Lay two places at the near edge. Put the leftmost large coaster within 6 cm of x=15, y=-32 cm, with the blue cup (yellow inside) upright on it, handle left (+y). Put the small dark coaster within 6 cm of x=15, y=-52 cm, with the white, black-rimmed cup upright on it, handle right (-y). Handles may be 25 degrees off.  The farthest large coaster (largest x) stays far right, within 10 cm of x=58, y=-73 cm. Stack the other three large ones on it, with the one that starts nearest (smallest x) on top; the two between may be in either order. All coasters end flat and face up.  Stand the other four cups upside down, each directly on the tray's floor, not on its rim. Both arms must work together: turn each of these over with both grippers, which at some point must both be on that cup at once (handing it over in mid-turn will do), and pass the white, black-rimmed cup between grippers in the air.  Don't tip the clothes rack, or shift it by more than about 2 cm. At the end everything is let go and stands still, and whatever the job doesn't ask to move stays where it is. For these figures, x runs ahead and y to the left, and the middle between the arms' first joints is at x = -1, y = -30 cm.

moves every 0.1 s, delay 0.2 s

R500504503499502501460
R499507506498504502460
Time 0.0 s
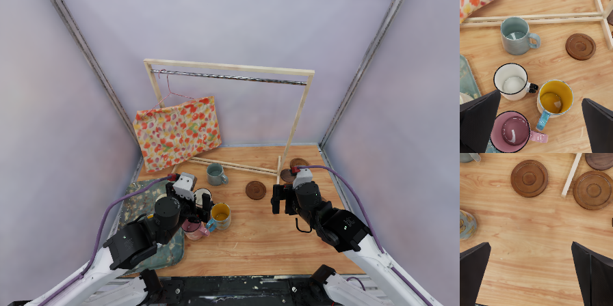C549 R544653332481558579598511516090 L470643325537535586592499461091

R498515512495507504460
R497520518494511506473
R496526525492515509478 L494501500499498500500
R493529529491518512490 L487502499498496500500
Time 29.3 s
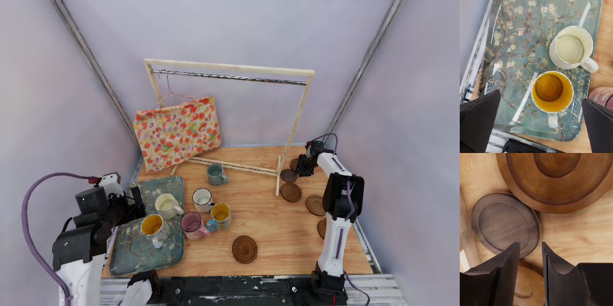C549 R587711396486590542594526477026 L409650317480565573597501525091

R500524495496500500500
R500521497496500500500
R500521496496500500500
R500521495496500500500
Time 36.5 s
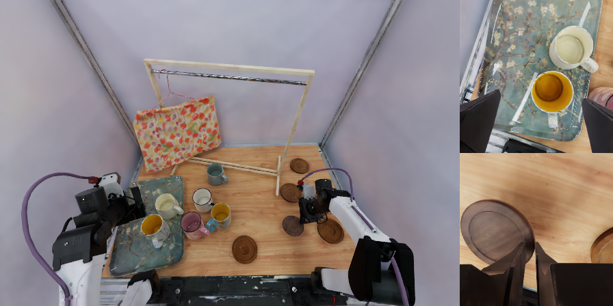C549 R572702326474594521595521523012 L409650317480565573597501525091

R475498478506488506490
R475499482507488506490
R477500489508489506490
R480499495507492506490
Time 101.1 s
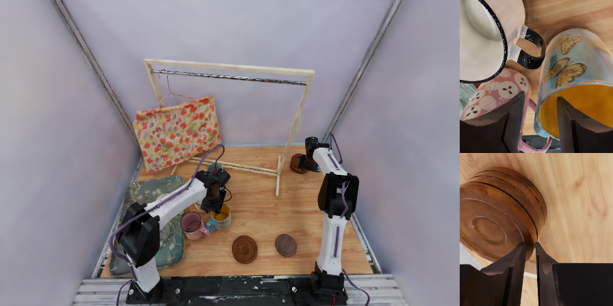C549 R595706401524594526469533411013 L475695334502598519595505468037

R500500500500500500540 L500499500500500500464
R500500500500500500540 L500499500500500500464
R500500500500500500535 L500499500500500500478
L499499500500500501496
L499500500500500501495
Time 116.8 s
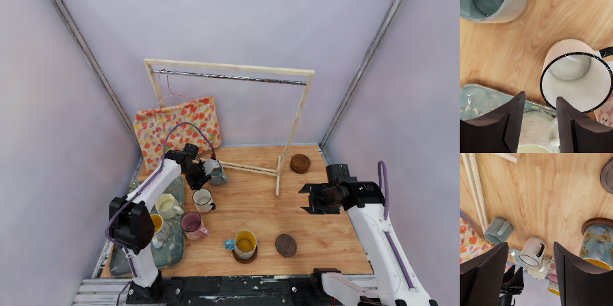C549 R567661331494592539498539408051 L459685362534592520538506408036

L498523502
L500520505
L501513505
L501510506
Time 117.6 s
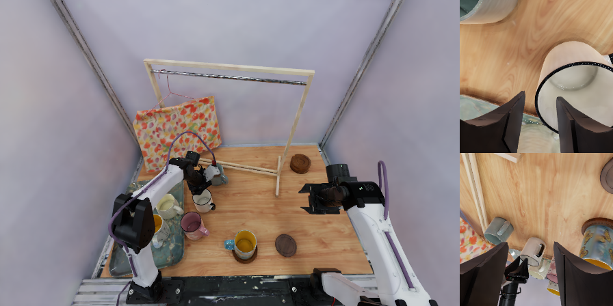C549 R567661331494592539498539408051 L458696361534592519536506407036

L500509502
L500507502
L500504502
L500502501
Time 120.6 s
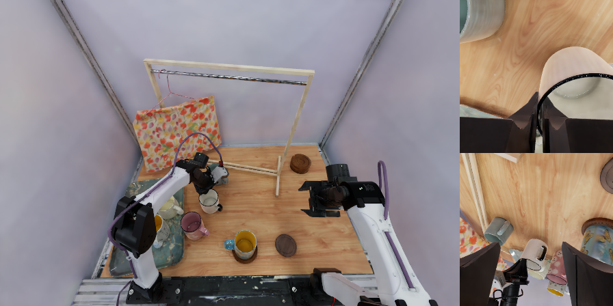C549 R567661331494592539498539408069 L468693357535591521540506408006

L540469485507486491496
L543469484507485491496
L544469484507484490496
L542468486508484490496
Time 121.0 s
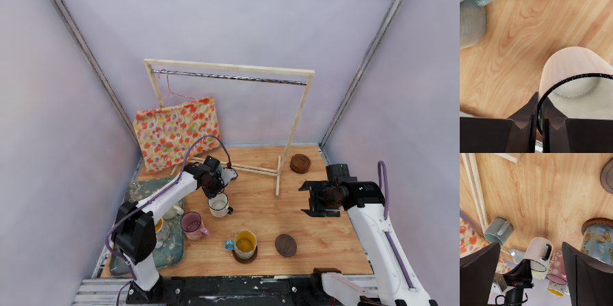C549 R567661331494592539498539408069 L478690351535591523545505411006

R500501498499500501500 L543466487509484489496
R501502495498500502500 L544464488509483488496
R501503493497500503500 L544462491510483488496
R501506487495499505500 L547460492510483487496
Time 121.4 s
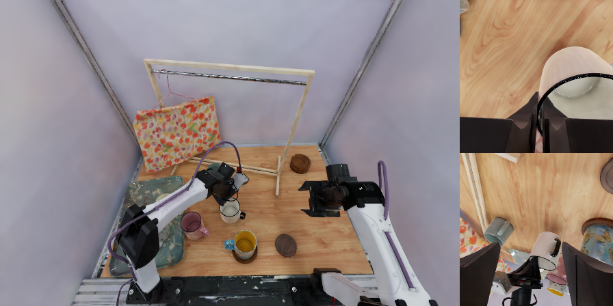C549 R567661331494592539498539408069 L491690343533591527554505416006

R500508480492498507500 L550457493511483486496
R499510476491498508500 L550459495510483486496
R497512473490497509500 L550465492508483487496
R494514471490496510500 L548471491507483488496
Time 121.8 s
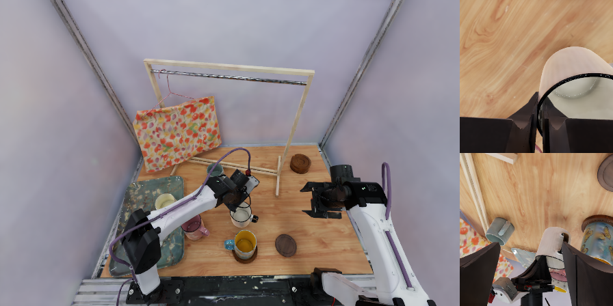C549 R569662330491593536494536407069 L503685336533588534562506422006

R493514471490496510500 L543474492506484490496
R492509476493496508500 L533475496506486491496
R490509482495496506500 L529473499506487490496
R488509487497496505500 L526472501507488490496
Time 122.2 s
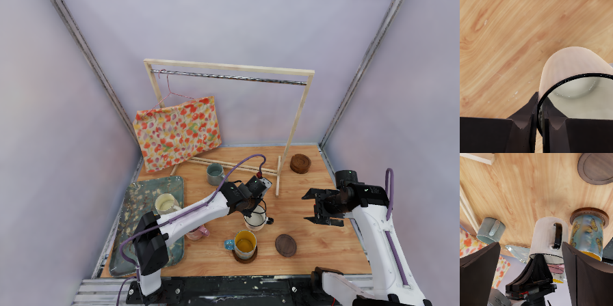C549 R569667324484595528491526404069 L515683330534586538569505428006

R488510489497497504500 L526471502507489490496
R490509492498497503500 L526471502507490490496
R491506495499497503500 L525472501506491490496
R491505496500498503500 L521473502506492490496
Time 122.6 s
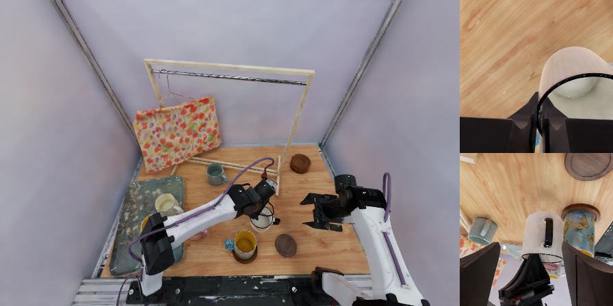C549 R568670321481595523491522403069 L520682328532585541573506432006

R492504496 L520474504506492491496
R492504496 L519474504507492491496
R492503496499499502500 L520473504507493491496
R492503497 L519474504507493490496
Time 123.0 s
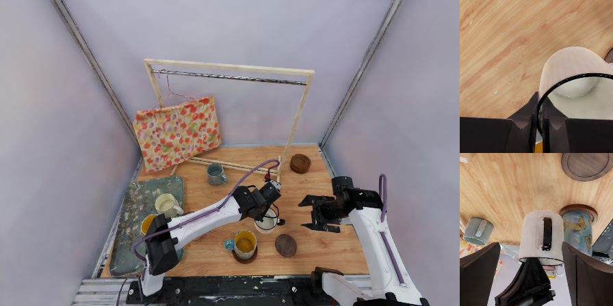C549 R567673320479595522492521403069 L524681326531585543576505435006

R493502497 L517474505506494491496
R495501497 L515474507506494491496
R496500497 L514474508506495491496
R496500496 L512475508507495491496
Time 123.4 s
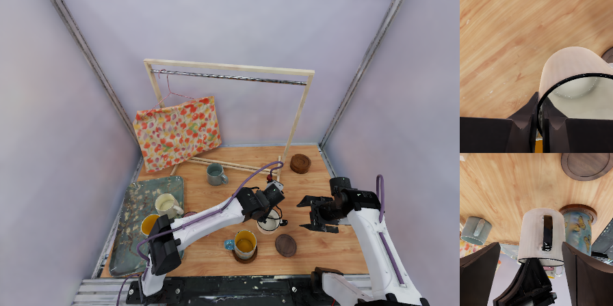C549 R566673320479595522493521402069 L526681325531584544577505436006

R496500496 L512475507507496491496
R497500496 L512475507507496491496
R498500497 L512476507506496491496
R499499498 L511478506505497491496
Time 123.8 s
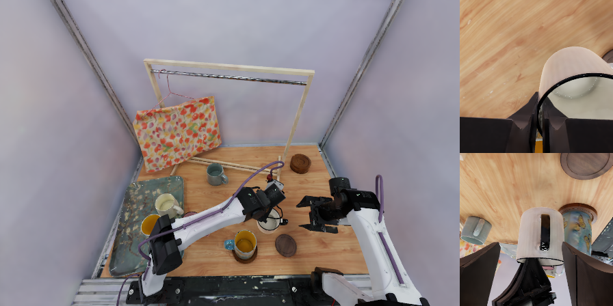C549 R565674320478595522493521402069 L526680326530584545578506438006

L509482505504498493496
L504488503502499496496
L501491501
L500493500
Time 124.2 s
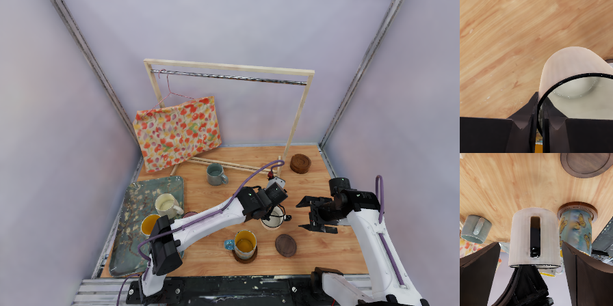C549 R565673320478595522493521402069 L529677327533580549580504440006

L499496499
L499497499
L499497499
L499497499
L499497499
L499498499
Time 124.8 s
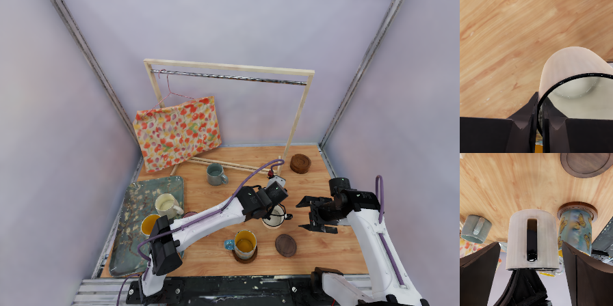C549 R565673320478595522493521402069 L529676328534580550580503441006

hold
hold
hold
hold
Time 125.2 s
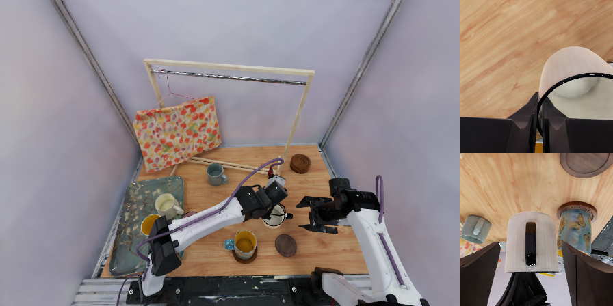C549 R565673320478595522493520402069 L529675328534579550580503441006

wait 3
R493507502501500501500
R487514503501501502500
R482522505
R483523509501503502500
R486520513503504502500
R491515514503504501500
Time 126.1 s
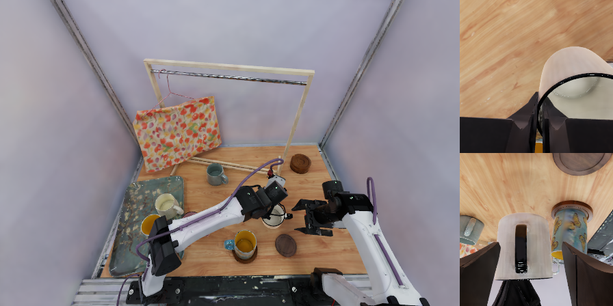C549 R560678318476595519495518402069 L529675328534579550580503441006

R493513513503504501500
R494511512503503500500
R495512510502503500500
R496512509
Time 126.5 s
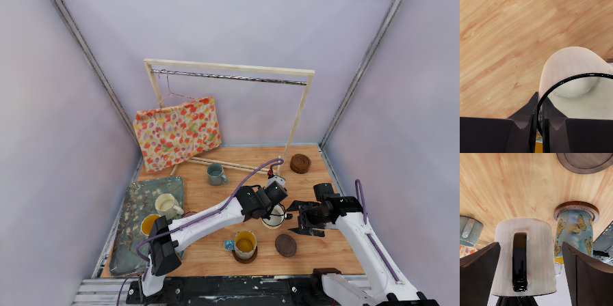C549 R556682320474595520493519402069 L529675328534579550580503441006

R497511509
R498512508
R498513508
R500511507
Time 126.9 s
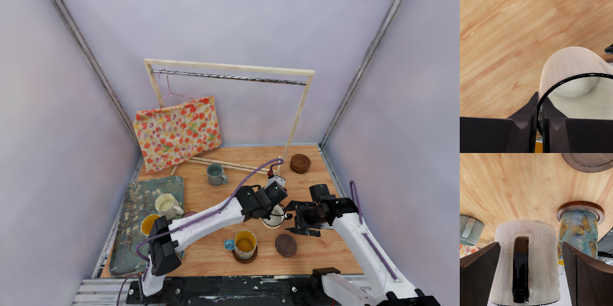C549 R554684321473594521492520402069 L529675327534580550580503440006

R502509506
R503507505
R503507504
R503507504
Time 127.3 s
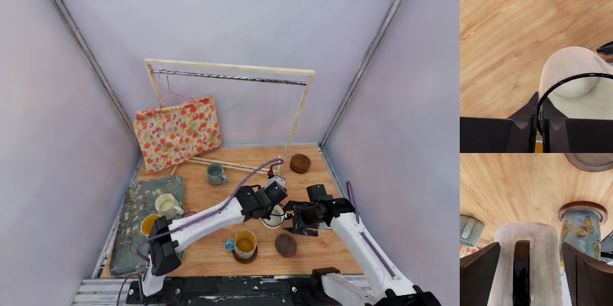C549 R552685321473594521492520402069 L529675327534580550580503440006

R503506504
R503506503
R502504502
R501502501
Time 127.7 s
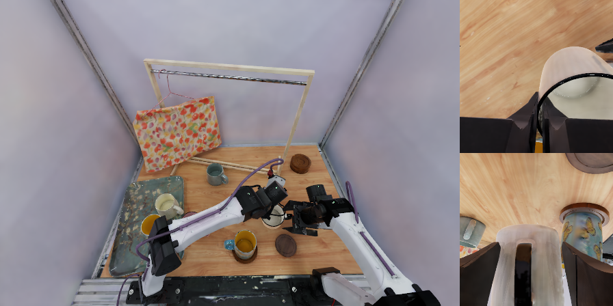C549 R553686322473594522491520402069 L529675327534580550580503440006

hold
hold
hold
hold
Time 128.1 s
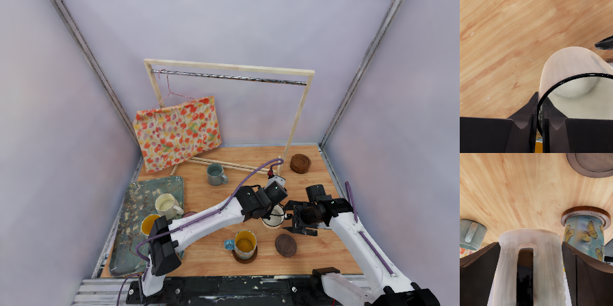C549 R553687322474594522491520403069 L529675327534580550580503440006

R500499499500499500460
R500500499500499500460
R500500499500500500460
R500499499500499500468
R499499499500499500473
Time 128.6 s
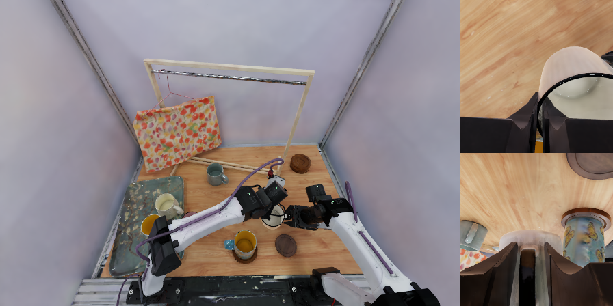C549 R554687323475594522491521403029 L529675327534580550580503440006

R499499500500499501485 L502499501
R499499500500500501485 L502499501
R499499500500500501485 L502499501
L502499500
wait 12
L502500501501500499540
L502500501501500499540
L500501500500500500540
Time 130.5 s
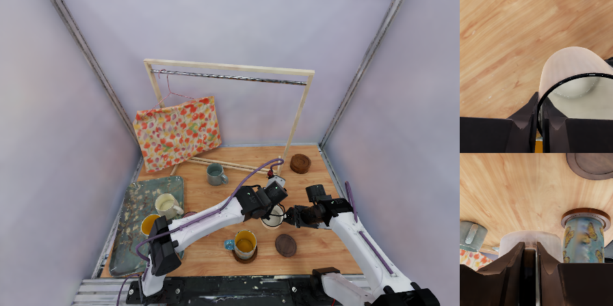C549 R554687323476594522491520403015 L529675327534580550580504440006

R499498501 L490510496498500505514
R499498502 L486513494497501507510
R499498502 L486513494497501507500
R499498502 L487513494497501507500
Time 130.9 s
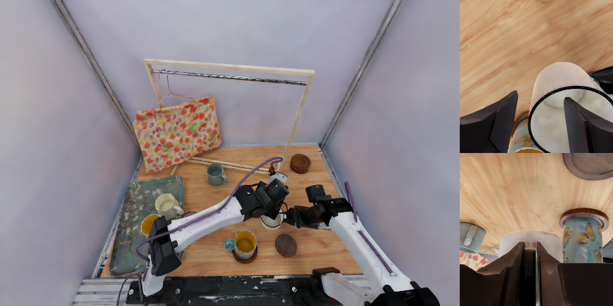C549 R554688322476595521491519402015 L533672329539575553580500441054

R499498502 L488513495498500507500
R499498502 L491511497498500505500
R499498502 L494505498499500504500
R500498502 L496498498
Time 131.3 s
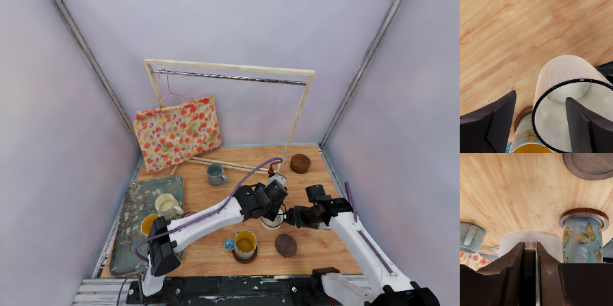C549 R554688322476595521491519402015 L531673328537578551580501440056

R500498502 L498488498
R500498501 L498479498
L496469497
L493461497501501498500
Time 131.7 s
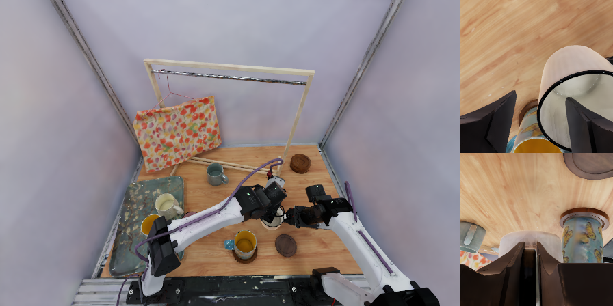C549 R554687322475595521491519402015 L528675326533581549580504440056

L484464497
L476468497500502500500
R504503496499499501490 L466478499499503501500
R509505492497498502490 L458489501498504503500
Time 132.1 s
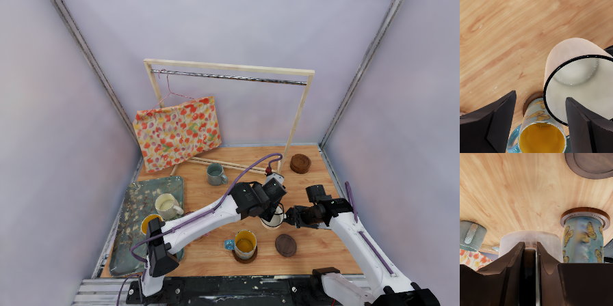C549 R554687322475594522491520402015 L525667325533581549580503440056

R517511484495496504490 L452502504497504505500
R523516476492494505490 L453508505496504506500
R518516474492493504490 L467508504497505505500
R517517468490490505490 L473507504498505504500
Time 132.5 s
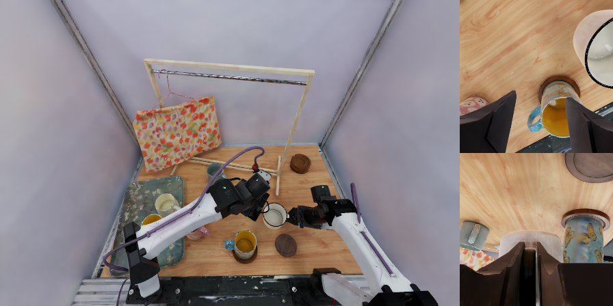C549 R557688322473594522489520403015 L511662324533582546579503439056

R515519465489489507490 L475507503498505503500
R517521463487489509490 L474508504498505503500
R513519465487490508490 L480505505499504502500
R505517469489489508490 L484503506500504501500
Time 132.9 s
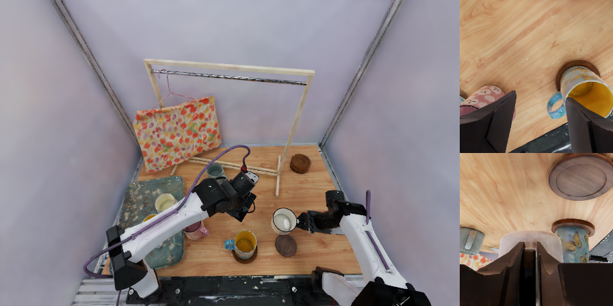C549 R566692317470594518490515402015 L500664323530586542577505436056

R500515472491490507490 L487504505500504501500
R498515473491492508490 L488505505499503501500
R498513475491494507490 L490504506
R497511479491495507490 L493503506500503500500
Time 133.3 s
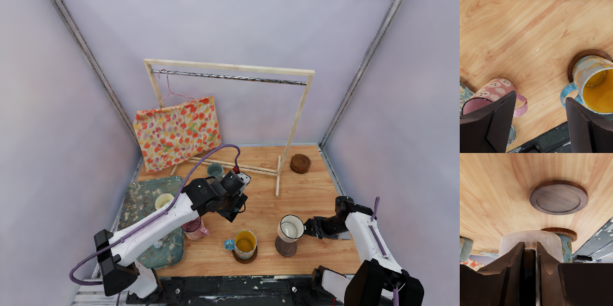C549 R572698313467594511496510401015 L493665323529587540576505435056

R496509481492495506490 L494504505
R496509482492496506490 L496503506
R496509481492496506490 L496503506500502500500
R496509481491497506490 L496502506
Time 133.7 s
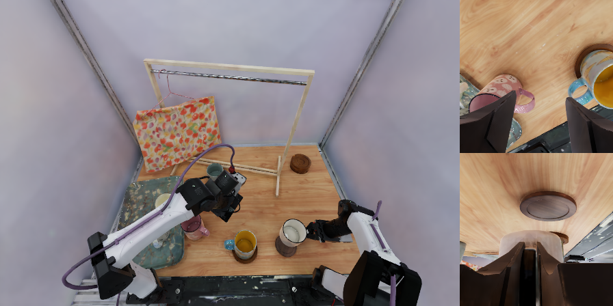C549 R574701310465593508499508400015 L489665323528587540575505434056

R495507481491497506490 L499502506
R493504482492498506490 L500502505
R492502483492498506490 L502502505
R491502483492498506490 L503502506
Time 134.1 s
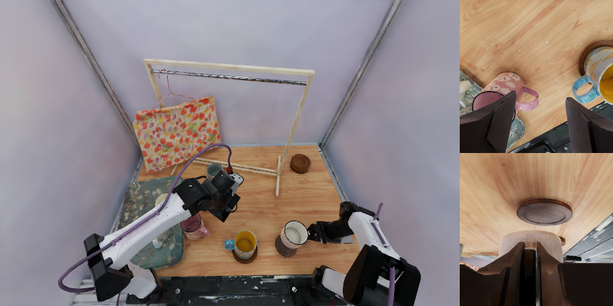C549 R575703310464593507500507400015 L487665323528588539574506433056

R491501484492498505490 L503503506
R491501484491499506490 L503502506
R491501485492499505490 L503502505
R492500486493499505490 L504502504
